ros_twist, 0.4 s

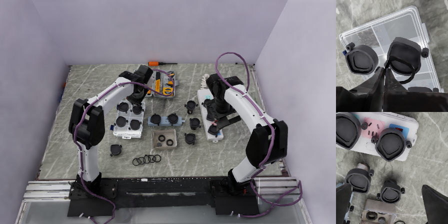R 268 -235 140, 7 -24 -97, -95 -31 1, 88. L 392 143 104, 40 9 -91, -44 -86 -27, 3. Camera -185 -1 953, 52 -2 -85, -2 -100 1

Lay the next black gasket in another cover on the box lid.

right_twist: {linear: {x: 0.000, y: 0.000, z: 0.000}, angular: {x: 0.00, y: 0.00, z: 0.00}}
right_gripper: {position: 0.088}
left_twist: {linear: {x: 0.001, y: 0.001, z: -0.026}, angular: {x: 0.00, y: -0.02, z: 0.05}}
left_gripper: {position: 0.000}
